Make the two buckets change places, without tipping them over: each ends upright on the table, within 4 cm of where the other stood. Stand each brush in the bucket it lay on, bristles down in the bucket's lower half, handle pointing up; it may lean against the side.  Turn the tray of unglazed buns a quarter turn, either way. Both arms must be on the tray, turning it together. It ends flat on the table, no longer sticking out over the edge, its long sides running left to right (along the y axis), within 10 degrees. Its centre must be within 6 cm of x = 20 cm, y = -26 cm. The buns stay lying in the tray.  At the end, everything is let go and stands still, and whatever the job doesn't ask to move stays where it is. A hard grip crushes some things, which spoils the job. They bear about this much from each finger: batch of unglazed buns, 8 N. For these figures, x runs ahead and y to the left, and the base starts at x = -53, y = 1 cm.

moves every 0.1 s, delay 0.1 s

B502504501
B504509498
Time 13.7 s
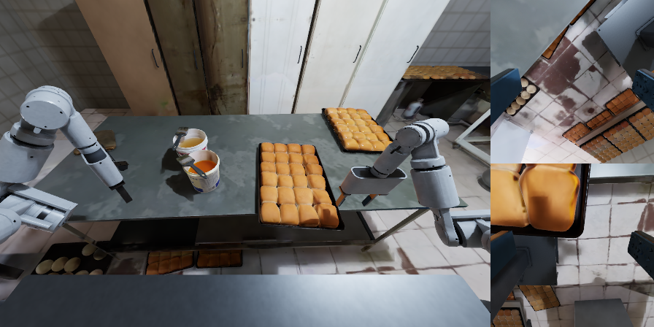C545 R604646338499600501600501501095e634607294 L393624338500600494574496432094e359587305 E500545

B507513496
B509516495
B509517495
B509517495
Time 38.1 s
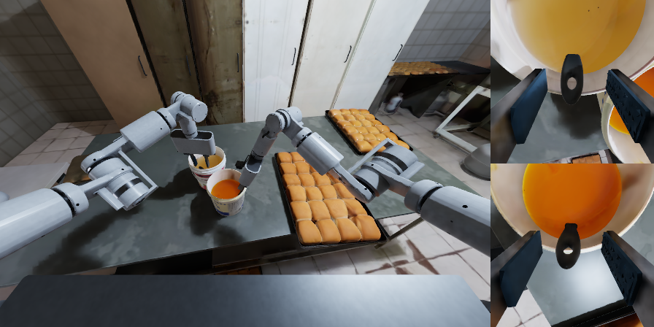C546 R497642359471595509531500595050e571583309 L450641386501599512599501486050e416573318 E500545

R505487506501500504500 L503489504503501499500e492498502
R503492504 L500494502
R505494505501500505500 L502494505503500499500
R507493508502500510500 L505493508504501498500
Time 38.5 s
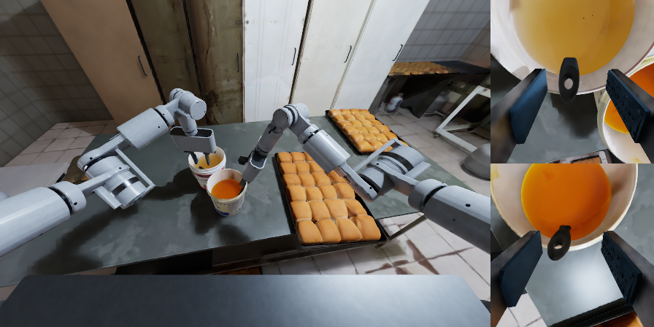C546 R498638361466593511530500595050e576584310 L452638387502599515599500485050e415573318 E500545

R509494509502500510500e529513502 L505494508504501499500
R509496508501499510500e528513500 L506495509505501499500
R509499508501499510500 L506496510506501498500
R509501508502500510500 L505497510505501498500
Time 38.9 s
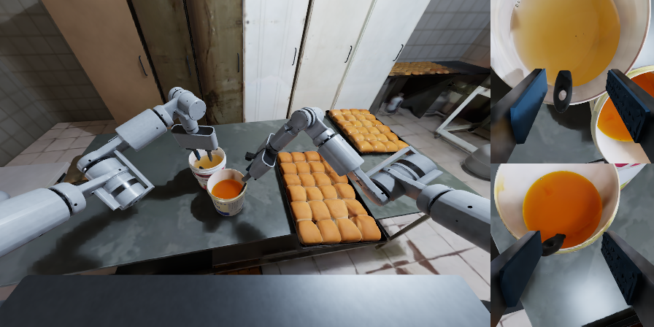C546 R501636364452587513529502596050e586589310 L454636390505597522599498484050e413574318 E500545

R505500505501500506500 L502499506
R505502504500500504500 L503499505502501499500
R505502504501500505500 L504499505503501499500
R505503505501500505500 L503500505503501499500
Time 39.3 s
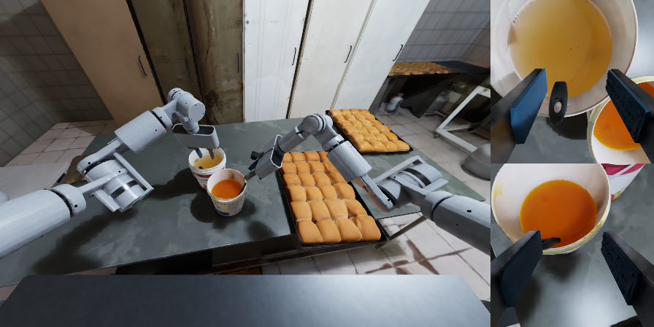C546 R503636367444582514528503596050e592595309 L456635393508596527598497482050e412576318 E500545

R505503505501500505500 L503500505503501499500
R504502504501500505500 L503500505503500499500
R504502503500500504500 L502500505
R503501502 L501500503501500500500e496497501
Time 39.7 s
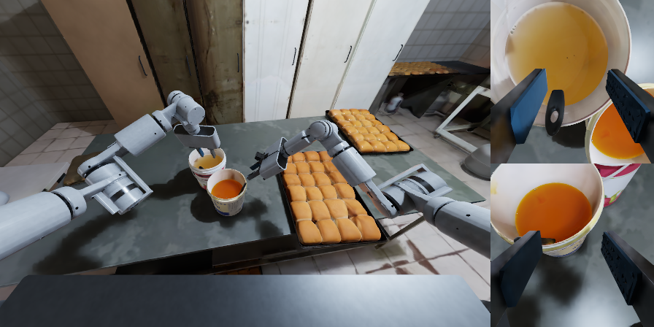C546 R505637368438577515527503596050e596599307 L458635395509595531598496481050e411578318 E500545

R502501502500500502500 L502499502502501500500e494499501
R502502502 L502499503
R503503502500500501500 L502499503502500499500
R502502502501500502500 L502499502
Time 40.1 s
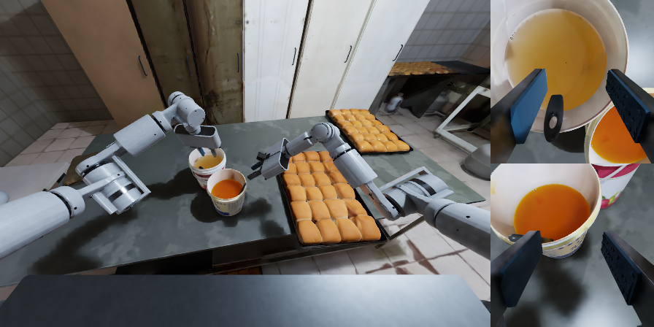C546 R506638369436576515527504596050e597600306 L458635396510594533598497480050e410577318 E500545

R502501502 L501500502501500499500
R502501502 L501499502
R501501502 L501500501501500500500
R501501501500500501500 L501499501502501500500
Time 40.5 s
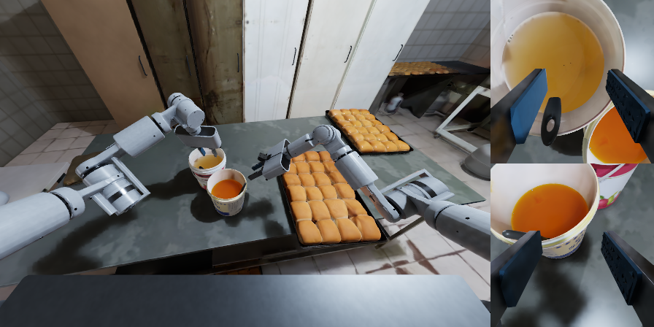C546 R507639370435575515527504596050e598601305 L459635397511593534598496480050e410578318 E500545

R501500501 L501499502
R502501502500500502500 L501500502
R502501502 L501499501501500500500
R502501501 L501499501
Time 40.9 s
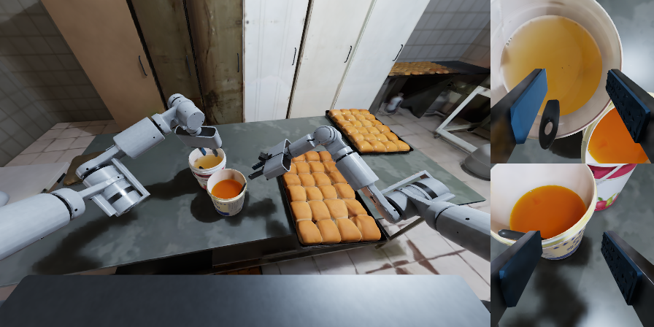C546 R507639371434573516527504596050e599602305 L460635397511593536598496480050e409579318 E500545

R501501501 L501500502501500499500
R501501501500500501500 L502500502
R501501501 L501500501501500500500
R501501502500500501500 L501499501
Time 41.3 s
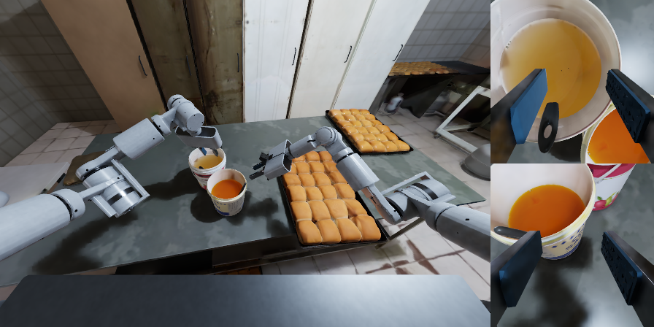C546 R508640371433573516527504596050e599602305 L460635398512592537598496479050e409580318 E500545

R501500501 L501499502501500500500
hold
hold
hold
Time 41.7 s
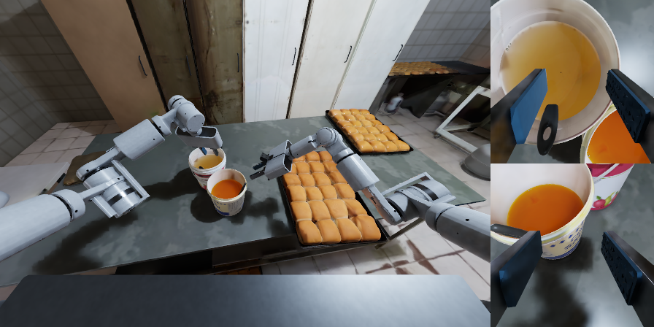C546 R508640372433572516527504596050e599603305 L460635398512592538598496479050e409580318 E500545

hold
B503501505
B507501511
B510502516
B512502518
B512503520
B512503520
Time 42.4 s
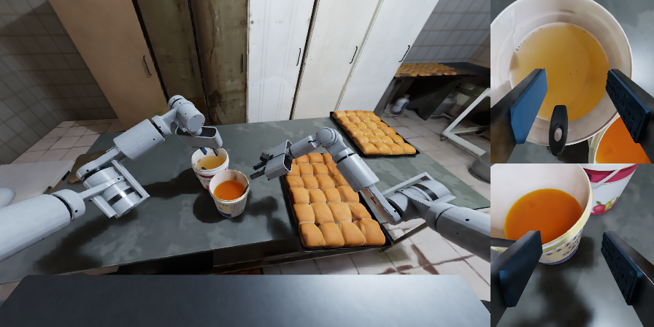C546 R508640372433572515527504596050e599603305 L460635399512592538598496480050e408580318 E500545

B512503520
B512503520
B512503521
B512503521
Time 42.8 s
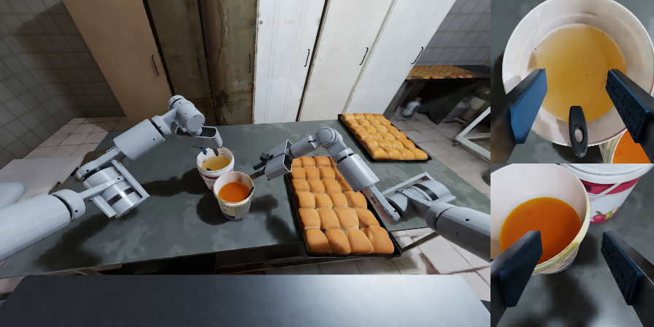C545 R508638375432572514525504597050e600600309 L459632401511592538598496481050e409578319 E500545

B513503521
B513503521
B513503520
B513503520
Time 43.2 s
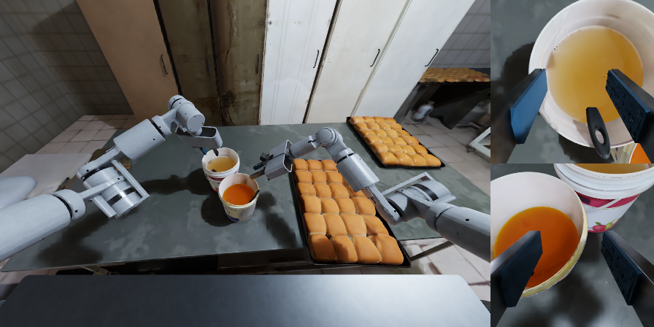C545 R507640372432572514525504597050e599603307 L458634398511592538598496481050e408580317 E500545

B512503520
B512503520
B512503521
B509502515
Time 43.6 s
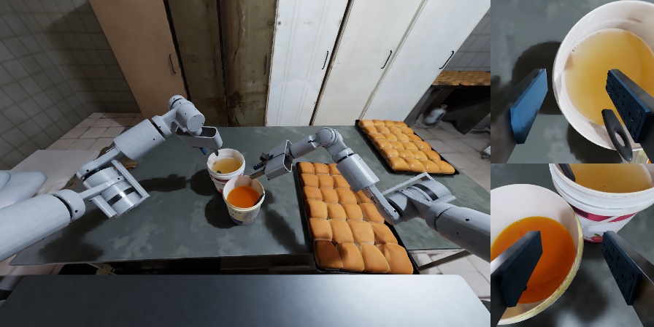C545 R509639371432572514525504597050e602602306 L461633397511592538598496481050e411579315 E500545

B506501510
B503501505
hold
hold
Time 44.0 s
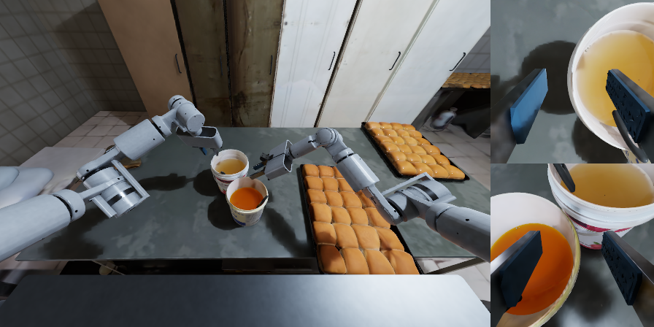C545 R503639370432572515526504596050e595602304 L455633397512592538598496480050e404579316 E500545

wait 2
R498505502 L499506501
R497510503501500501500 L500512501
R497511503 L500514501
R498506501 L500508501
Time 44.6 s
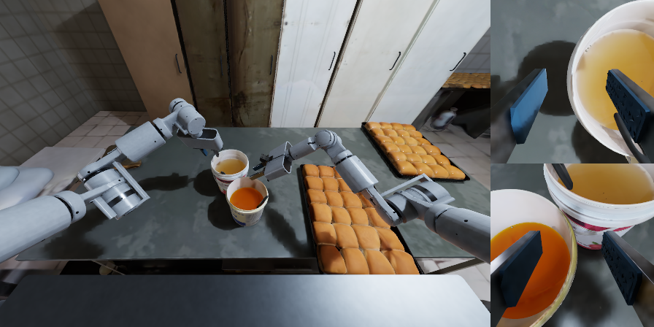C545 R503642371432572516526504596050e594602304 L455636397512592538598495480050e404580315 E500545

R497506501 L500507501
R497510501 L500509502
R497510501 L501511501
R497509501 L501509501
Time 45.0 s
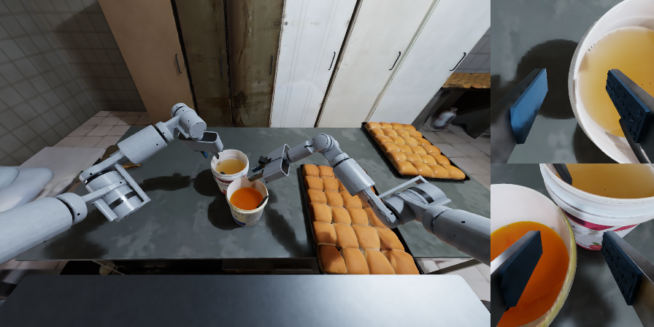C545 R502645372432571516526504596050e593604303 L455640398512592538598495480050e405582315 E500545

R497508500 L500508501
R498507500 L500508501
R498507500 L500507501
R498506500 L501506501
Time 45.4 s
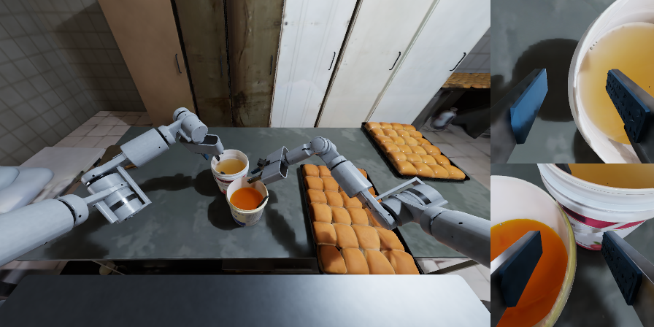C545 R501649372432571516526504596050e592604302 L455643398512592538598495480050e405583314 E500545

R498505500 L501505501
R499505501 L500505500e496501500
R499504501 L500504500
R499503500 L500503500
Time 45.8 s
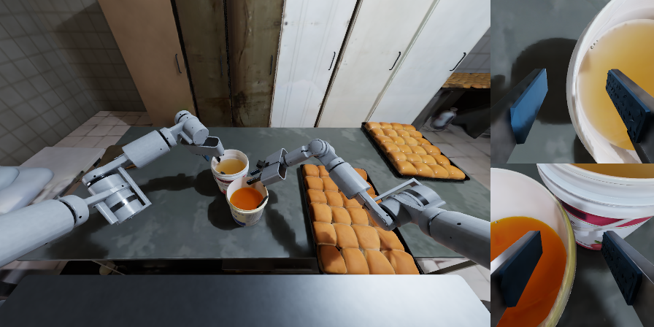C545 R500651372432571516526504596050e591605302 L456646399512591539598496480050e405584314 E500545

R499503500 L500503500
R499503500 L500503500
R499502500 L501503501
R499502500 L501503501
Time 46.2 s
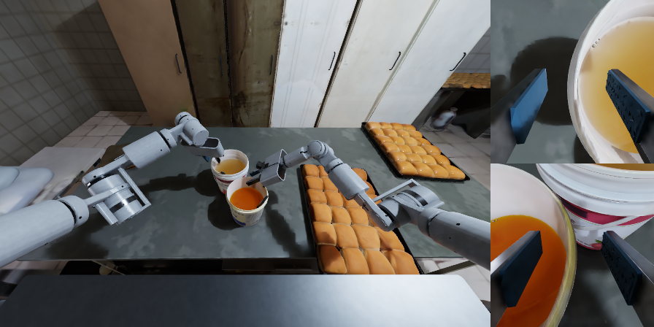C545 R500652372432571516526504596050e590605302 L456647399512592538598495480050e405584314 E500545

R499502500 L500502500
R499502500 L500502500
R500502500 L500502500
R500502500 L500502500
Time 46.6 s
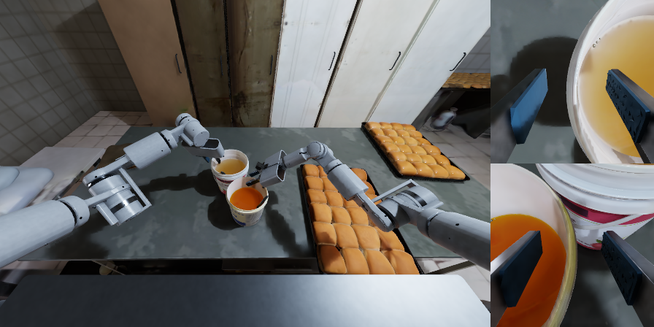C545 R499654372432571516526504596050e590606301 L456648399512592538598495480050e405584314 E500545

R499502501 L500502500
R499502501 L500502500
R499502500 L501502500
L500502500
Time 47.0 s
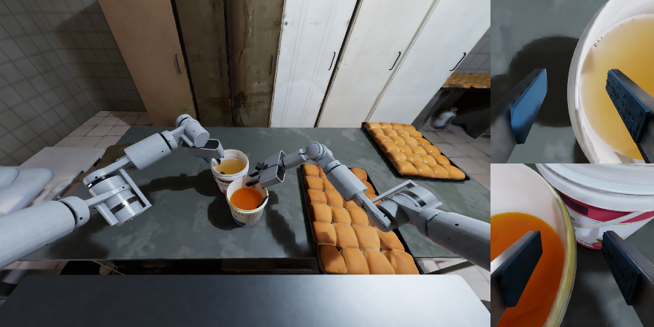C545 R499655373432571516526504596050e589606301 L456649399512592538598495480050e405585314 E500545

R499501500 L500502500
R499502500 L500502501
R500502500
hold
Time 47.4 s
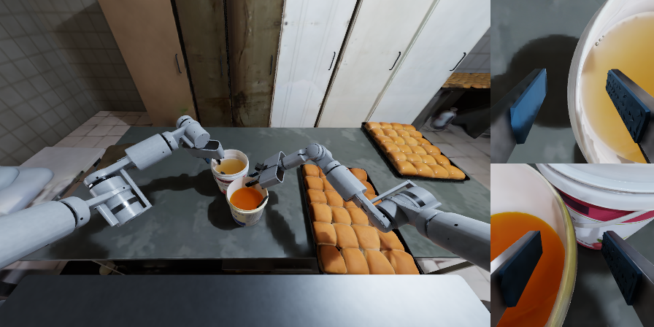C545 R499655373432571516526504596050e589606301 L456650399512592538598495480050e406585314 E500545

hold
hold
hold
R500499500500500500460 L500500500500500499460
R500499500500500500460 L500500500500500499460
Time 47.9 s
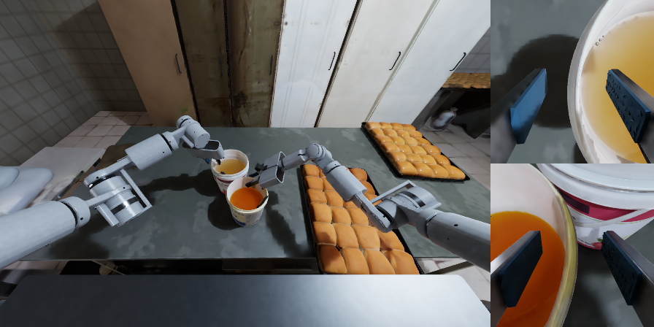C545 R499656373432571516526504596044e589606301 L456651399512592538598495480044e406585314 E500545

R500500500500500500461 L500500500500500500461
R500500500500500500474 L500500500500500500474
R500499500500500500487 L501499500500500500487
R500499500500500500488 L500500500500500500488
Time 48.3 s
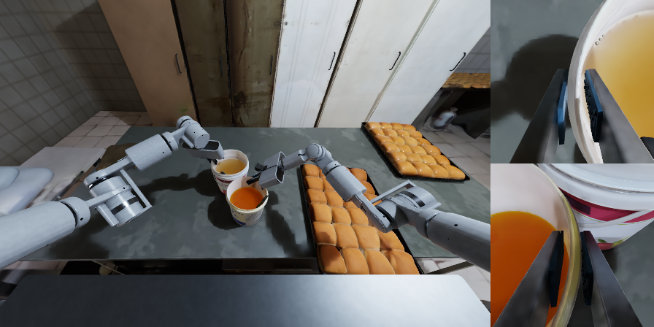C545 R499656372432571515526504597012e589606301 L456651399512592538598496480013e406585314 E500545

R500500500500500500488 L500500500500500500488
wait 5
R503495501 L498494499
R506490501500502500490 L495488499
R507488501 L494486500
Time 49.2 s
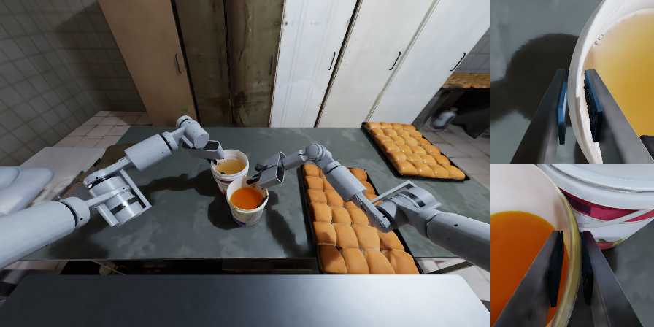C545 R499655372432572516526504596012e590606301 L455651398512592537598496480012e405585314 E500545

R505491501 L496488501501501500490
R507494503499503501490 L495493499
R511497504499505501490 L492497497500501499490
R513499505500505500490 L490499497
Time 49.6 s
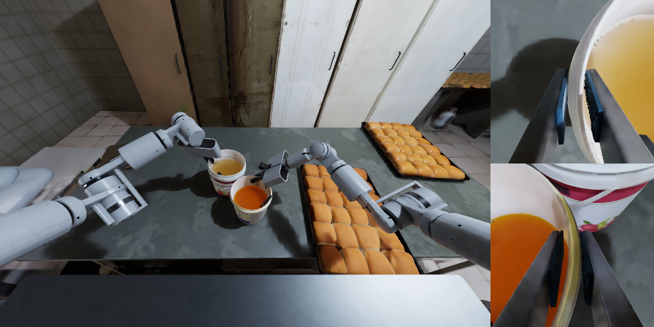C545 R504654373433572518530504595013e593607301 L452648397512592537598496479013e401585314 E500545

R513499505500504500490 L490498497501501500490
R513498506500504500490 L491498495501502500490
R512498508500504501490 L491499494
R512498508500504501490 L491499494
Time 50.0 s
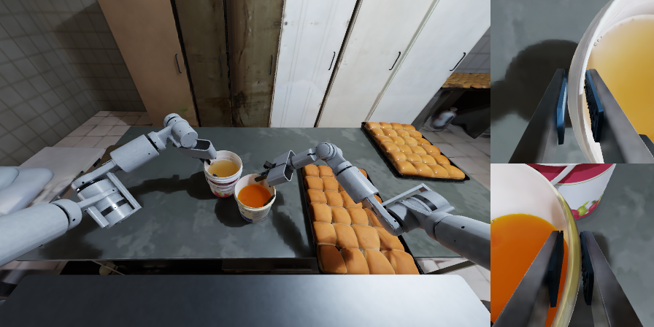C545 R509654375434572522535504593013e597608300 L447648395513592537597496477013e396588313 E500545

R511499508500504500490 L492498494500502500490
R511499509500505500490 L493498493
R510498510500505500490 L493498492
R510498510500504501490 L493499491500501500490
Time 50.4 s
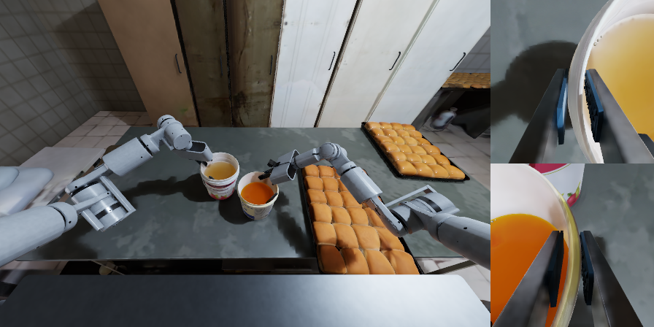C545 R514654378436572526541504591013e599608299 L444647392513592537597496475013e391591312 E500545

R510498510500504501490 L493499492
R509498511500505500490 L495498491501502500490
R508498512500505500490 L496498489
R507498512500504501490 L496499489500502499490
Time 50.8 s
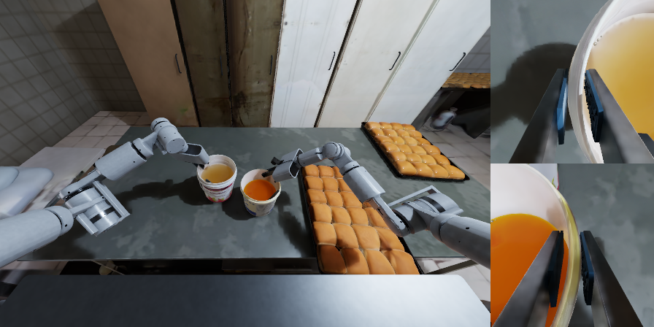C545 R518654383438572530547504588013e601608299 L441647388514592537596496473013e386593311 E500545

R507498512500504501490 L496499490
R506498513500505500490 L497498488
R505498514500505500490 L498498487501501500490
R504497514500505501490 L499499487501502500490
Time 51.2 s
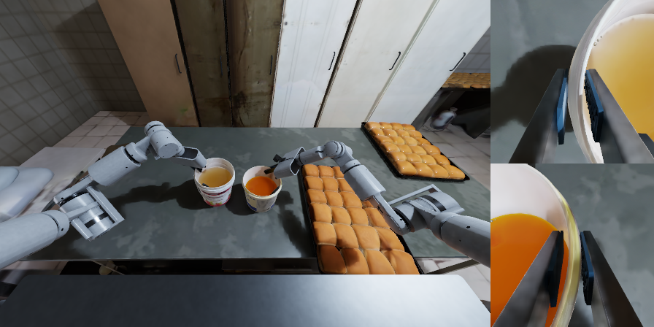C545 R521654388440573534552504585013e601607300 L440647383515592536596496471013e382596309 E500545

R504497513500505501490 L499499488
R503497513500505501490 L501499487500502500490
R501498514500505500490 L502499487
R500498514500506500490 L503498487500502500490e502510495
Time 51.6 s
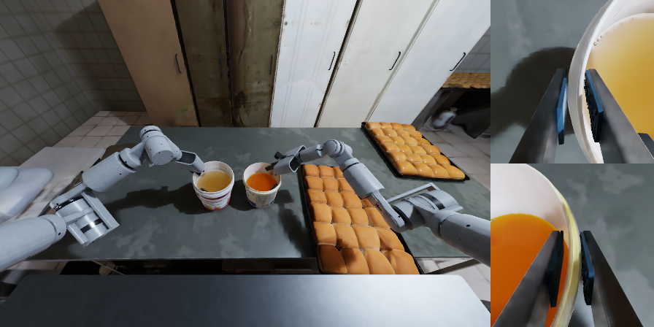C545 R523654393442572538558504581013e599606301 L440648377515592536595496469013e380599307 E500545

R499497514500505501490 L503498487e503510494
R498497513500505501490 L505499488500502499490
R497497513500505501490 L507499488
R496498512500505501490 L507499488
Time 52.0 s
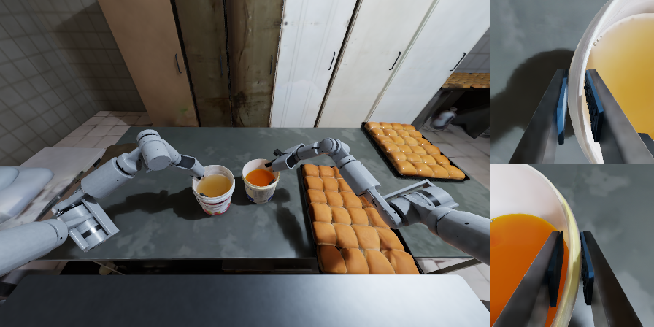C545 R523654399445572542564504577013e596604303 L441648371517592535594496467013e380603305 E500545

R496497512500505501490 L507498488500502500490
R495497511500505500490 L508498489
R494498510500505500490 L510498490
R492498510500505501490 L511499490501502500490e510509496
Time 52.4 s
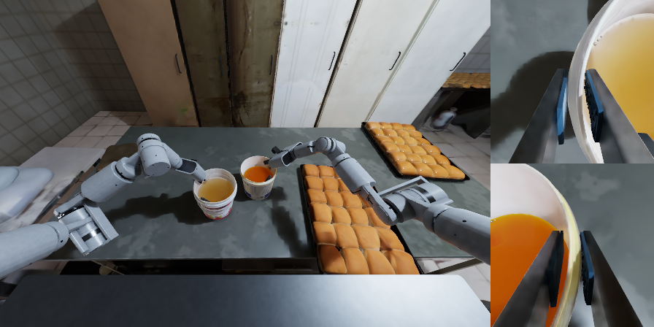C545 R522654404448572546569503572013e592602304 L444647366517592535594496465013e381604304 E500545

R493498510500505501490 L510499490e510510495
R492497509500504501490 L511499490
R491497508500504501490 L512499492500502499490
R490497508500505501490 L513498492
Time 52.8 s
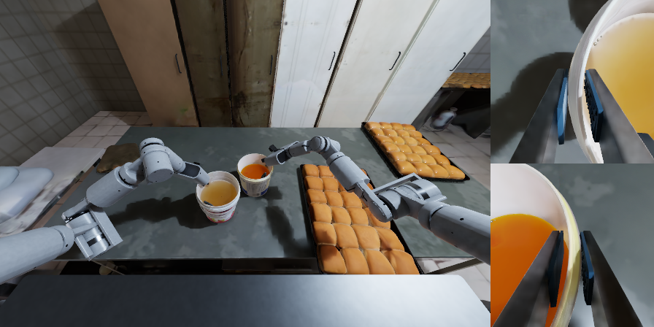C545 R519654408451572549573504568013e588600305 L448647362517592535593497463013e384607302 E500545

R490497507500505500490 L512498492
R490497506500505500490 L513498494500502500490e516506497
R489498505500505501490 L514498495e518507497
R488498504500505501490 L516499494
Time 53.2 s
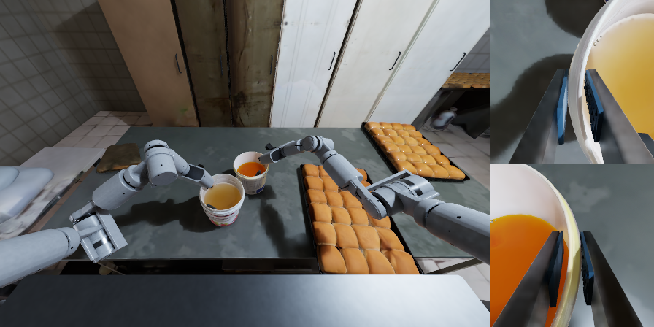C545 R516654410455572552578503563013e583597306 L453647359518592535592497460013e389609302 E500545

R488498504500504501490 L515499495500501500490
R488498503500504501490 L514499497500502500490
R488497502500505500490 L514498498
R487497501500505500490 L515498498501502499490e517505496
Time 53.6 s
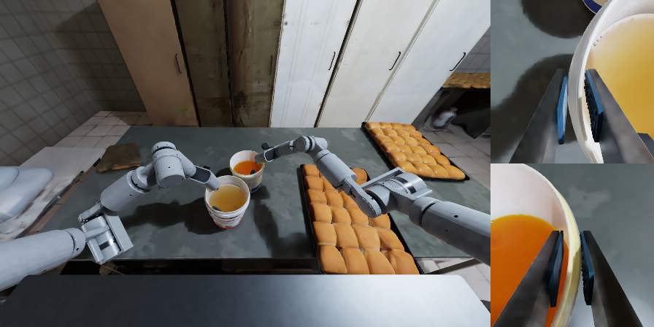C545 R511654412458572555582504557013e578595306 L458647357519592534591497459013e394610302 E500545

R488498501500504501490 L515498498e517505495
R488498500500504501490 L516499499500501499490
R487497498500505500490 L516498501
R487498498500504500490 L515498501500501500490
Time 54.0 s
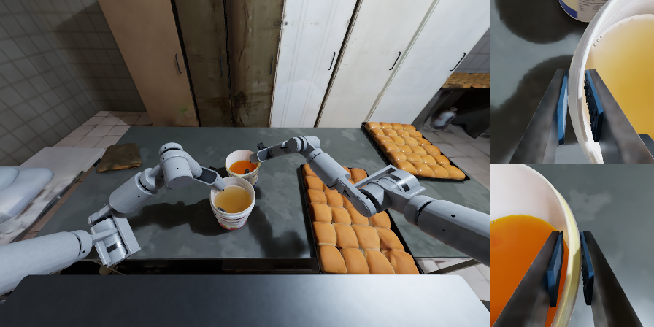C545 R507654412462572558586504552013e574594306 L464648356520592534590496457013e399611301 E500545

R488498498500504501490 L514498501500502500490
R492498499 L510498501
R493498498500502500490 L509498502
R492498497500503500490 L510498503
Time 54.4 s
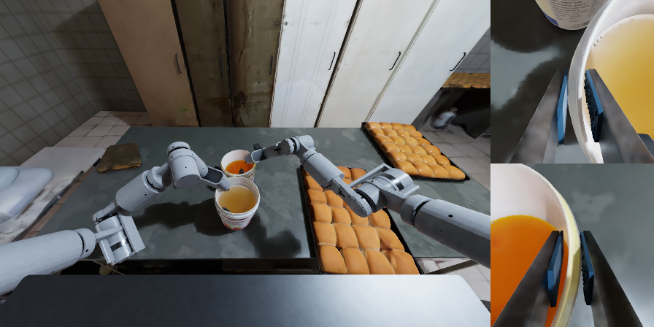C545 R503653411465572559588504547013e570593305 L469647357520592533589497455013e403609302 E500545

R491498496501503501490 L510498503
R492498497501502501490 L509498503501501499490
R493499498500502500490 L509498502
R493498498500502500490 L508498502
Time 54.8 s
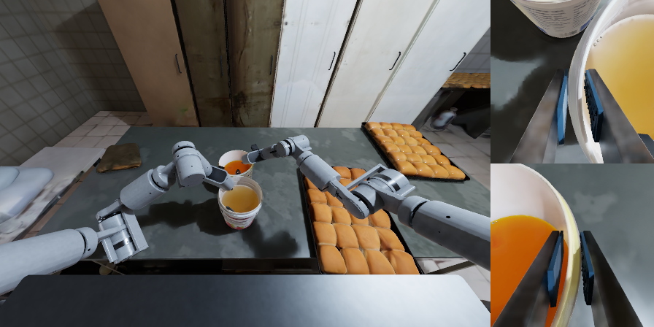C545 R500653410467572561590504544013e568593304 L472648358521592533589497454013e405608302 E500545

R493497498500502501490 L507498502
R495499498 L506499503500501500490
R496500497500502500490 L506500503
R496500498 L505501502
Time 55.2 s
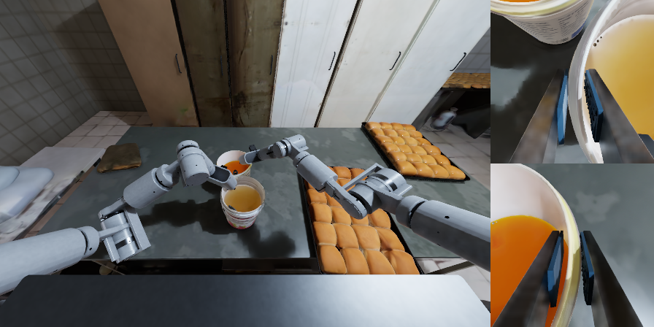C545 R498653409468572562591504542013e566593304 L475648359521592533588497454013e407607303 E500545

R496500498 L504501502
R497500498500501501490 L504500502
R497500499 L504500501
R497501499 L504500501
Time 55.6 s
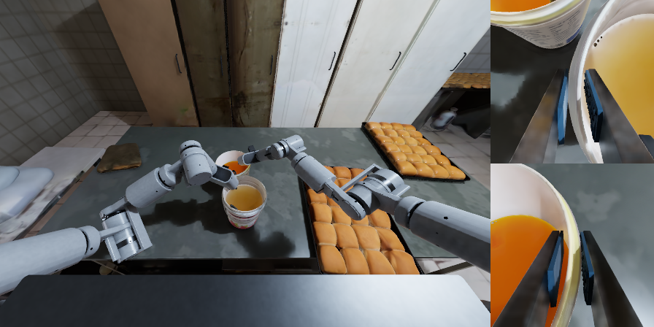C545 R497654408469572563591504540013e565593303 L476648359521592533589497454013e408607303 E500545

R498500499500501500490 L503500502
R498500499 L502501501
R498500498e501495502 L503500501
R497499498e501495502 L503500501500501499490
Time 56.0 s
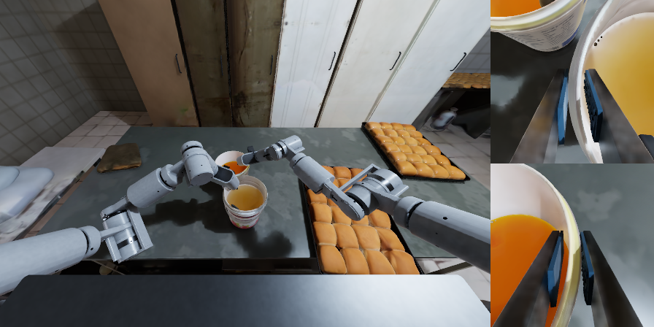C545 R496654407470572563592505539013e564593303 L477649360521592533588496454012e408607303 E500545

R498499500500501500490 L503500501
R498500500 L503500502
R498500499 L503500501
R498500499 L503500501
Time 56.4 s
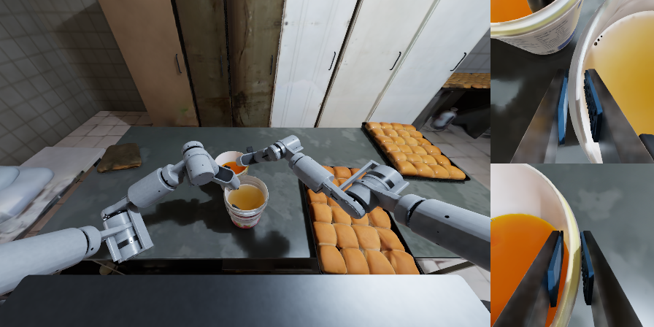C545 R496655407470572563592504539013e564591304 L478650360522592533588496453012e409607303 E500545

R498500499500501500490 L503500501
R498500498 L502500501
R498499499 L502500501
hold
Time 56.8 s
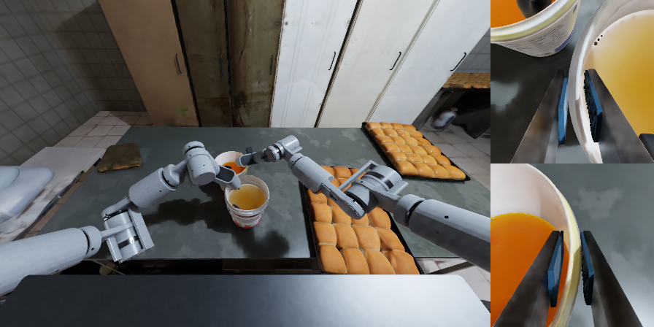C545 R495655407471572563593504538013e563592303 L479650360522592533588496453012e409607303 E500545

hold
hold
hold
R499499500500500500524 L500499500500500500525
R500499499500500500524 L501498500500500500525
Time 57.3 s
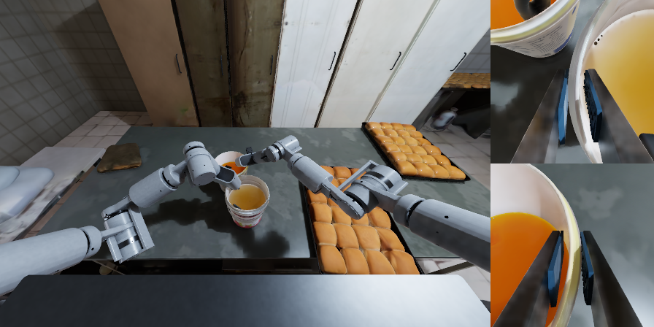C545 R495655407471572563592504538015e563591303 L479650360522592533588496453015e409607303 E500545

R500498499500500500518 L500498500500501500518
L499499500500501500505
R501494499 L499494499
R501488497 L499488499
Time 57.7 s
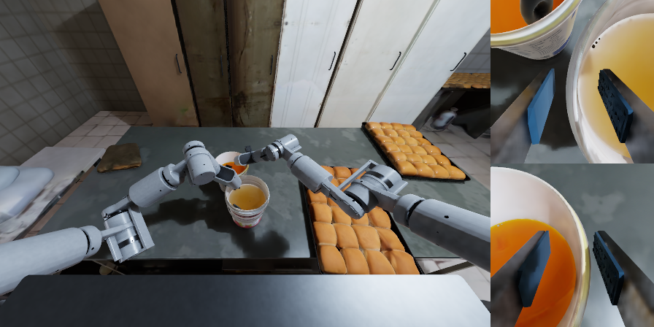C545 R494653407470571564592505538036e563591303 L479649361523591533588495453036e409606303 E500545

R502486497 L499485499
R502486497 L499485498
R502489497 L499488499
R502489497 L499488499
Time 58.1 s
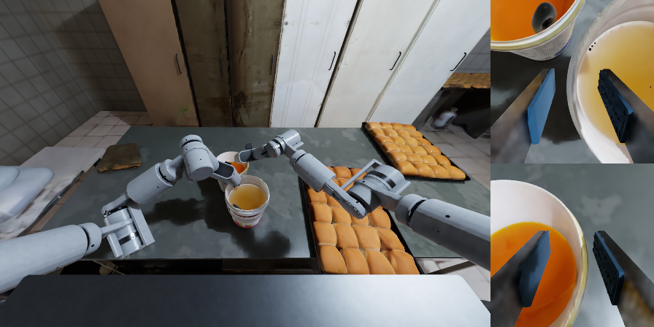C545 R494648405470571563592505538036e565592304 L479644360523591533588495452036e410604304 E500545

R502487496 L499486498
R502486496 L499486499
R502486497 L499486499
R502488497 L499487499e497489507
